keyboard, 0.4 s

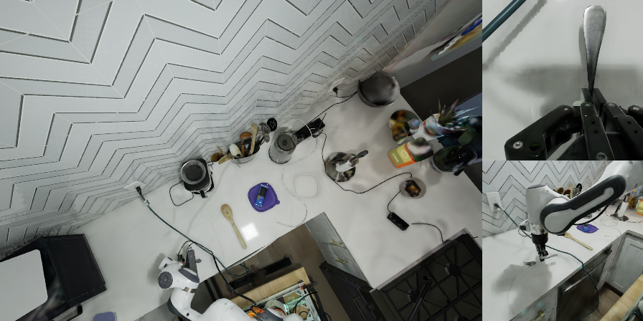R -322 1457 -239, 3 100 2, 22 1 -98, 7. Camera 1516, 0 97 25, 100 0 0

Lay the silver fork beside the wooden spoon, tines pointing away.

> r6 x7
